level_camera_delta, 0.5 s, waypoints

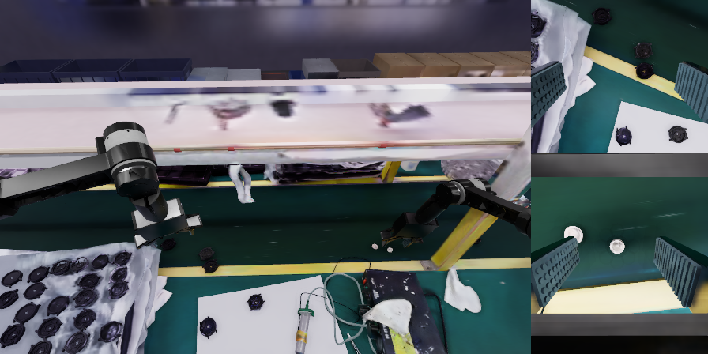R 472 793 542, 2 97 24, 100 0 -8, 66. L -247 564 406, -17 91 38, 91 -1 42, 84. Base. Camera 840, 0 65 76, 100 0 0

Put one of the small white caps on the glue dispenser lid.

R499535501500500500478 L500500500
